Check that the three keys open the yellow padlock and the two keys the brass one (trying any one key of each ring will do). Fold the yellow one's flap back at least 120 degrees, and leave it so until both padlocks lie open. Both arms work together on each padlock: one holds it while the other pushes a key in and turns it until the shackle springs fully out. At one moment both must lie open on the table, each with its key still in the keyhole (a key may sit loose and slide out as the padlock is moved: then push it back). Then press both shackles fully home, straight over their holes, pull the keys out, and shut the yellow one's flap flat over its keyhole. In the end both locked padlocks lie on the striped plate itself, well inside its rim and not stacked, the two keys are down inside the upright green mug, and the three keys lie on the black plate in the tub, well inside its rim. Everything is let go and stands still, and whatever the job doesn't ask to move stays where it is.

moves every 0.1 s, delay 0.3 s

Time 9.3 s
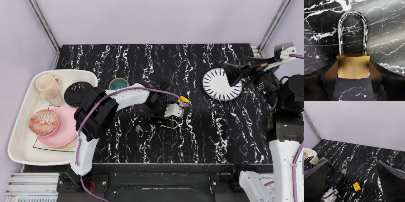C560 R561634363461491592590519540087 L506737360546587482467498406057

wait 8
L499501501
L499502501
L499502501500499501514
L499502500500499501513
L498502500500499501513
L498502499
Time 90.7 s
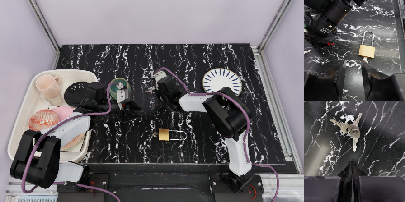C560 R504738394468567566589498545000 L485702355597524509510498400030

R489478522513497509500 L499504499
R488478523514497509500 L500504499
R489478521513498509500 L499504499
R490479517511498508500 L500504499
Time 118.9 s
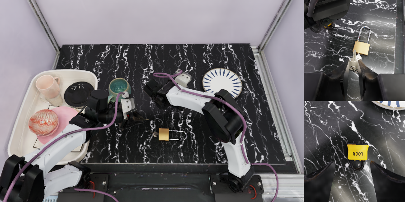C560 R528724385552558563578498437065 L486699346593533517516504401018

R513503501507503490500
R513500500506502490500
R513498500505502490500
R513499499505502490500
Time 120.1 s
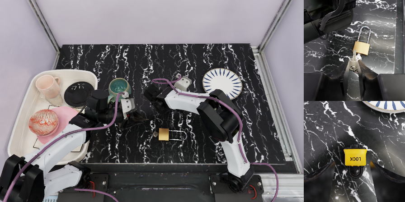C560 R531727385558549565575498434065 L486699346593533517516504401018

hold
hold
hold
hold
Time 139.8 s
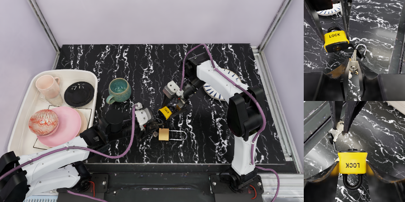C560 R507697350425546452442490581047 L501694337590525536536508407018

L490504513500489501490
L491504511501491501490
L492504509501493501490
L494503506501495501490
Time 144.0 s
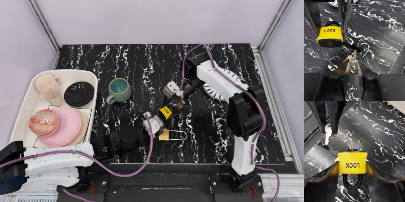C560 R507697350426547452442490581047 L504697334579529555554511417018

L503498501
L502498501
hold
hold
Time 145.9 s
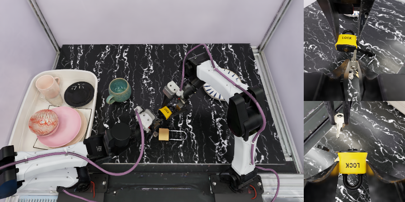C560 R507697350426547452442490581047 L500689339575520564563508423018

L493521505498500507490
L495521506498500507490
L496519505498500506490
L497515503499501505490
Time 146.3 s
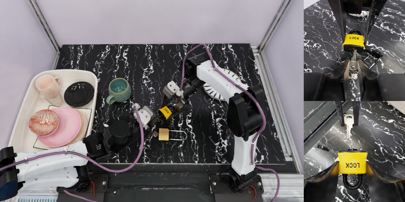C560 R507697350426547452442490581047 L498689341572521566566508425018

L496511502499501504490
L496510502500501503490
L496509502500501503490
L496509501500501503490
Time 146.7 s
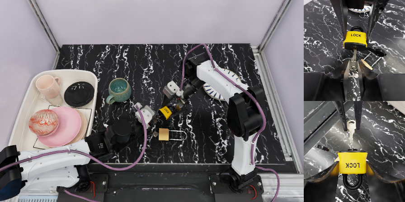C560 R507697350426547452442490581047 L498692343571524566566509426018

L496509501500501503490
L497509499500501503490
L497509499
L498508499
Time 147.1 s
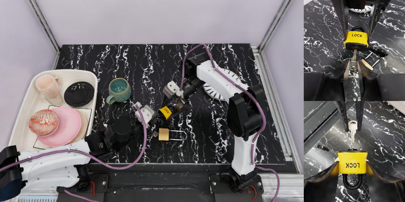C560 R507697350426547452442490581047 L498692343571524566566509425018

L498506499
L499503500
hold
hold
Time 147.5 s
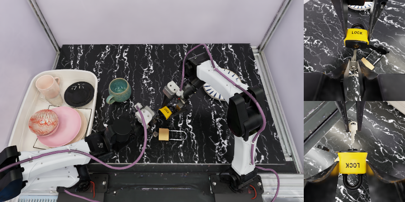C560 R507697350426547452442490581047 L497694343571525565565511425018

hold
hold
hold
L502500502
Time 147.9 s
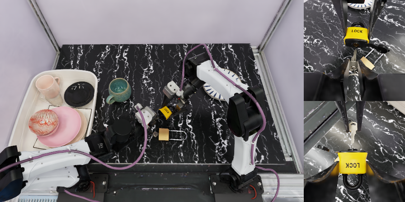C560 R507697350426547452442490581047 L497694343571526565565511425018

L504501505
L505501506
L504499505
L504495502
L503492500
L503492500
L503493500
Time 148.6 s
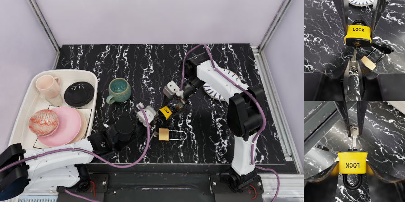C560 R507697350426547452442490581047 L498697344570527566565511425018

L503493500
L503493500
L502493500
L502494500
L502494500
L502494501
L502494501
L502494500
L501495500
L501497500
hold
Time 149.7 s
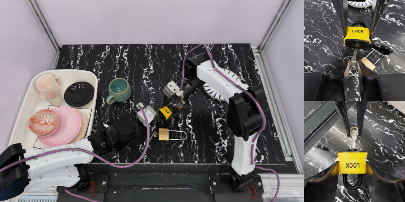C560 R507697350426547452442490581047 L498696344571527565565511425018

hold
R498499498500499500490
R496499495500498500490
R495500494500497500490
R495499494
R496499495
R498500497
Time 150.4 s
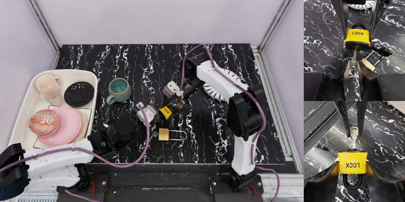C560 R507697350426547452442490581047 L498695344571526565565511425018

R498499498
R498499498
R498499498
R499499498
R499499498
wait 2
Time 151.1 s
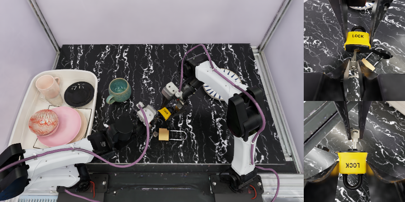C560 R506697349426547451441490580047 L499695344571526565565511425018

hold
hold
hold
L502500504
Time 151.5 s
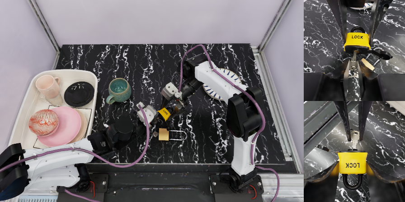C560 R506697349427547450440490579047 L499695344572526565564510424018

L505501507
L508501509500498500490
L510503510
R499501502 L507503509
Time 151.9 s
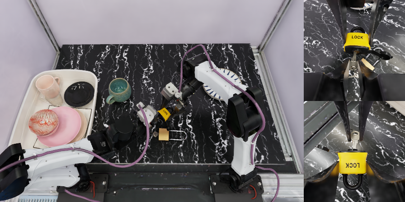C560 R506697348427547450440490579047 L499695344572526565564510424018

R499501502 L503503507
R499501503 L501502505
R498500502 L500501505504499503490
R498500502 L500501505509499506490
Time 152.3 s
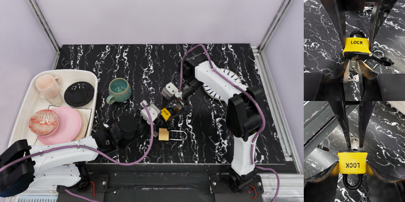C560 R506697348427547450440491579047 L502695345572526565564510424018

R498501502 L500501504512499510490
L500501503515499512490
L500501503516499513490
L499500503516500513490
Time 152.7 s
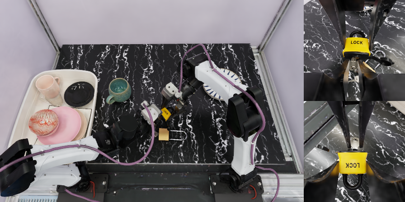C560 R506697349427548451440490579047 L502695346571525565564514425018

L499500503517500513490
R499500498 L499500503517500513490
R499500498 L499500503517500513490
R499500498 L499500503517500512490
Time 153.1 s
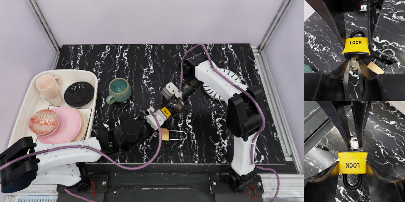C560 R506697349427548451440490579047 L502695346569524568561531427018

R499500498 L498500502517500512490
R499500497 L498500502517500511490
R499500497 L498500502518500511490
R499500496 L498499502518501511490
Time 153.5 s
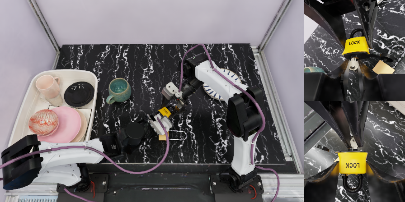C560 R506697350427548451440489579047 L502695346567523571555549432018

R499500497 L498499501518501511490
R499499496 L499499501517501511490
R499499496 L499499501517501511490
R499499496 L499498501517501511490
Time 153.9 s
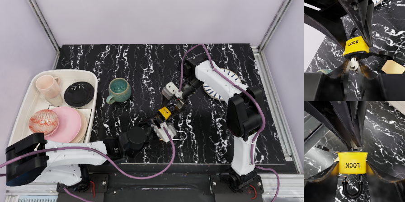C560 R506697350427548451440489579047 L503695346565519573547565440018

R499499496 L498498500517501511490
R498499495 L498498500517501511490
R498499495 L498498500513501508490
R499499495 L498498501509501504490
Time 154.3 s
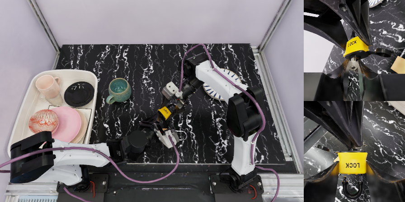C560 R506697350427548452440489579047 L503695346565516575538578450018

R499499495 L498498501506501501490
R499500495 L498498500504501500490
R499500495 L498498501498500494490
R499500494 L498499501492500489490
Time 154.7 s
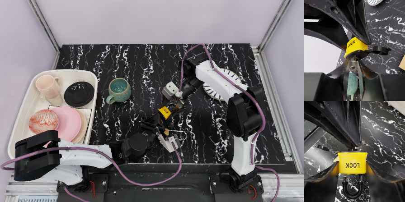C560 R506697350427548452440488579047 L503695346564514576531586458018

R499500494 L498499501486499485490
R499500494 L497499501482499482490
R499500495 L497499501480499482490
R500500495 L499500501479499482490
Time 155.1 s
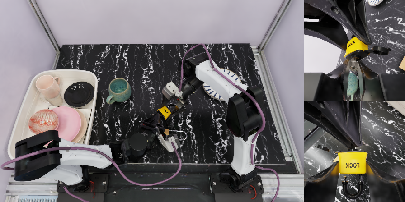C560 R506697350426548452440488579047 L503695346564513576533584457018

R501500496 L500501502479499482490
R501501496 L500501502479499482490
R501501496 L500501501478500482490
R501501496 L500502501478500482490
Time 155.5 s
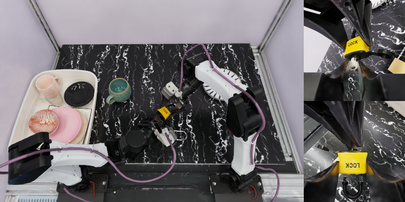C560 R505697350426547451440488579047 L502695346565516574546569445018

R501500496 L500502500478500482490
R501500496 L500502500478499483490
R501501496 L500502499478499483490
R501501496 L500502499477500483490
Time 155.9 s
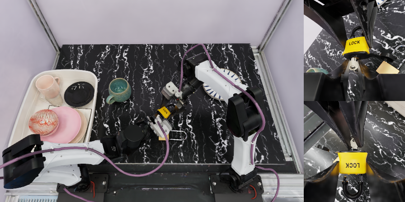C560 R505697350426547451440488579047 L502695347567519572556549434018

R501500497 L500503498477500482490
R501501497 L500503498477500482490
R501501497 L500503498483500487490
R500501498 L500502498489500492490
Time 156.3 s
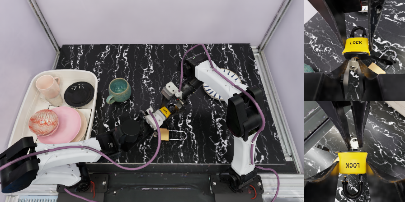C560 R506697350426547451440488579047 L502695347569523569563527427018

L500502499494500496490
L500501500496500498490
L499501500497500499490
hold
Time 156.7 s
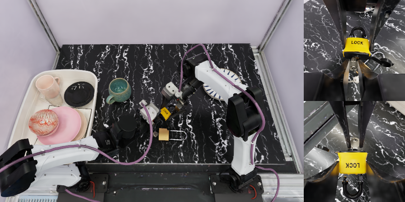C560 R506697349427547451440490579047 L502695346571524566566508425018

hold
R503503505501503500490 L503505505497503499490
R508508509501507500490 L508509510498507498490
R513512513501511499490 L513513515498510498490
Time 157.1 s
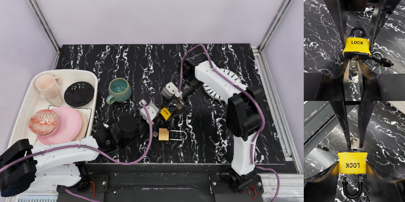C560 R506697349427547450440491579047 L502695346572525565566507425018

R517511517501514499490 L516512519500511496490
R520506520503516499490 L519507522503513494490
R521504522504517499490 L521504524504514494490
R523505523504519499490 L523505526505516494490
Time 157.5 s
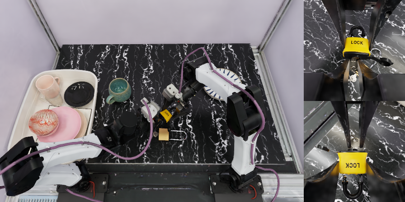C560 R508703349425546452444495582047 L504701347576530558560503420018

R524507524503519499490 L524507526506517495490
R525508524503520499490 L524508527506517495490
R524508525503520498490 L524508527506518495490
R525508524503521499490 L525507527506518495490
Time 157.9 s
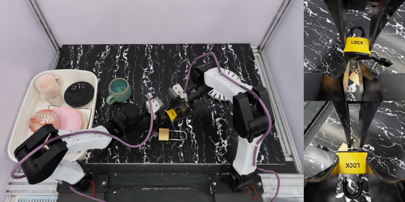C560 R514709353420547463457497590047 L510707352585529544547496412018

R525508525503521499490 L525507528507518495490
R525509525503521500490 L525508528507518496490
R525509526503521500490 L525508528507518496490
R525509526503521500490 L526508528507518497490
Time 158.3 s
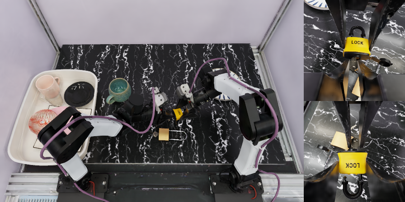C560 R522715358415548478475501597047 L517713358592528526530492405018

R525509525502521500490 L526508528507518497490
R526510524502520501490 L526508527507517498490
R526511523502519502490 L527509525507516498490
R526513519502516502490 L527511521507513498490
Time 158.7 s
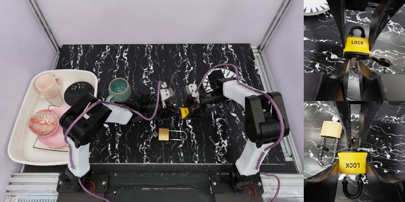C560 R530721362413549494494503600047 L525719363596526507510488401018

R527514517503514502490 L527512518508511498490
R526515513503510501490 L526513514508507498490
R524517509502507501490 L524514510508504498490
R520516505501504501490 L520513506507501499490
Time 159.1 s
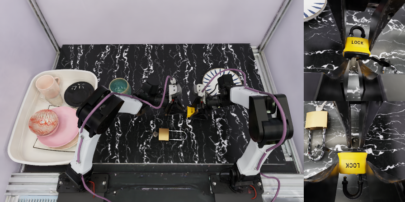C560 R538726366413549508512504599047 L533724368596525490493486401018

R518517502501503501490 L517515503506499500490
R516520499 L515518501505499501490
R516518499 L514516502505498500490
R515515501 L514513503505498500490
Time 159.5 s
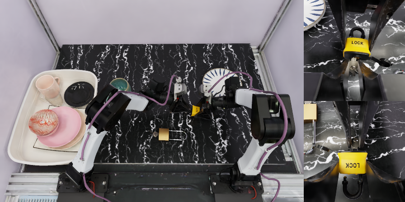C560 R544729368413547514518503598047 L539727370596524485487489401018

R513515499 L511514503505498500490
R513517498500501497490 L511516502504497501490
R513519497499501496490 L511518501504497501490
R514521497499501496490 L512520500504497501490
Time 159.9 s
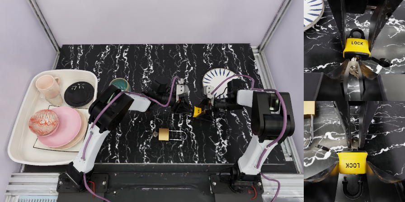C560 R546731368412545515519503598047 L541729370596523484486490402018

R514522496498501495490 L511521500503497502490
R512521496497501495490 L510520499503497502490
R511520495497502494490 L509520499503497503490
R510520494496502493490 L508520498503497503490
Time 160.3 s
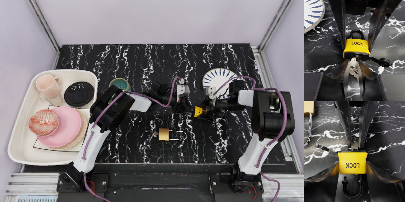C560 R547732369411542516518501598047 L543729371596522484486491401018

R510519494496502493490 L508520498503497503490
R510519495496502493490 L508520498503497503490
R510519495496502493490 L508520498503497503490
R510520494496502493490 L508520498503497503490
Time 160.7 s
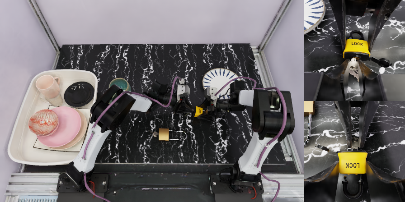C560 R547732369410541517518500598047 L543729371596521484486491401018

R510519494496502493490 L508519498503497503490
R510519494496502493490 L508520498503497503490
R510519494496502493490 L508520498503497503490
R508514496497501495490 L505514499502498502490
R505509498498501497490 L503509499501498501490
R503504500499500498490 L501504500500499501490
R500498501500500500490 L499499500500500500490
hold
L501500498
L501500499500500500514
L501500499500499500514
R501499502 L502500499501499500513
R504499506
R505499507503501500490
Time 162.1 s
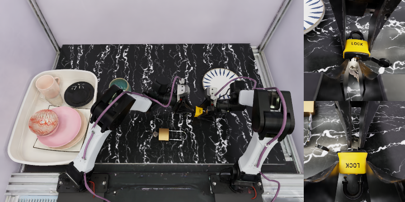C560 R547732368410541516518501598047 L543729371596521484486490402024

R505499507503501500490
R505499507503501500490
R504499507503501500490
R503499506
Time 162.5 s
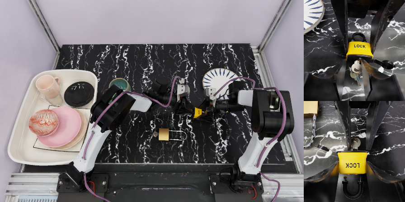C560 R546732367410541514517502599047 L543729371596521483485489402031

R502499506
R502499505 L499501498
R501499504 L499501498
R500499503 L498501497
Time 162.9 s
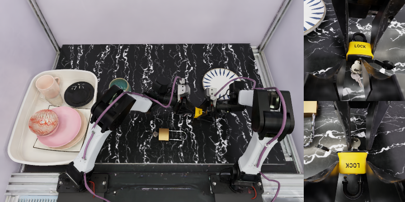C560 R547732368410541515517502599047 L544729371597521485487491401031

R500499503 L499501497
R500499503 L499502497
R501499503 L498502497
R500499502 L498502497
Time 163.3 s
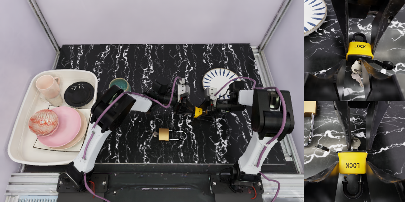C560 R547732368410541515517501599047 L544729371597521486487492401031

R500499502 L498502497
L499502497
L498502497
L499502498
L499502498
L499501498
